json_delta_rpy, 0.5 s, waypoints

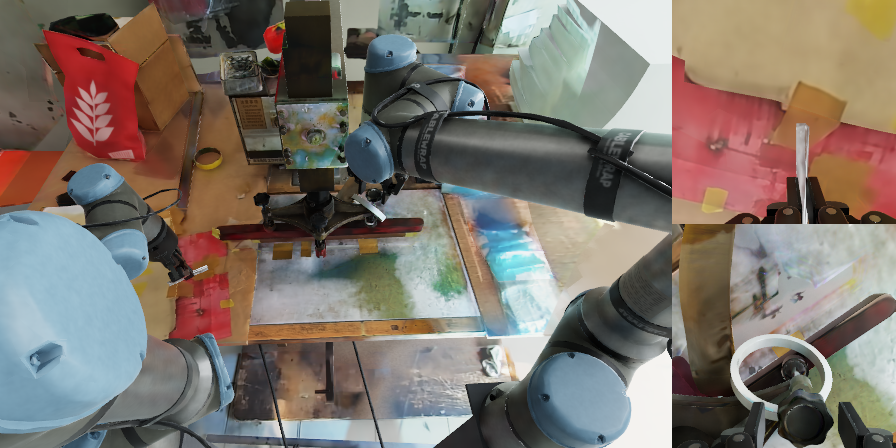R 432 -112 184, 0 0 -100, -57 -82 0, 52. L 333 314 53, 6 -12 -99, 89 46 0, 8. Camera -116 -13 764, 63 -2 -78, -4 -100 -1

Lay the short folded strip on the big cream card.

{"right": {"position": {"x": -0.1, "y": 0.0, "z": -0.1}, "rotation": {"roll": 0.0, "pitch": -0.1, "yaw": 0.0}}, "left": {"position": {"x": 34.3, "y": 105.9, "z": 3.7}, "rotation": {"roll": 0.0, "pitch": -0.2, "yaw": -38.1}, "grip": 0.00}}
